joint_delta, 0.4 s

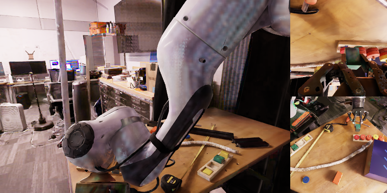R joints 49 26 -19 -117 -56 137 123, 595 208 70, 48 -50 -72, 73 68 2, 29. Camera 136 475 469, 71 -66 -25, -69 -73 -2

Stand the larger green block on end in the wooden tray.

R381247483266657650118485
